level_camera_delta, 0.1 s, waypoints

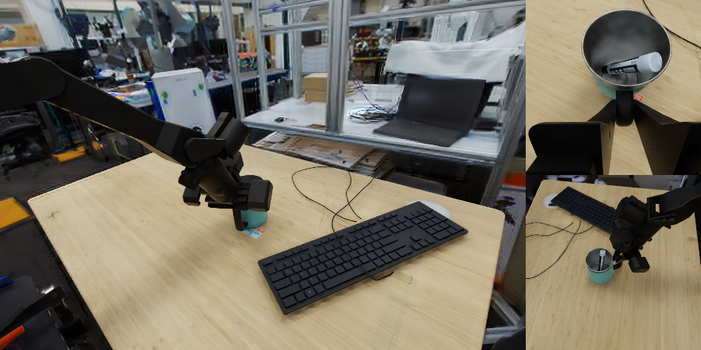R -91 341 502, 15 83 54, 96 0 -27, 16. Camera 430, -4 47 88, 100 9 0

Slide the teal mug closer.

R500500500500500500484
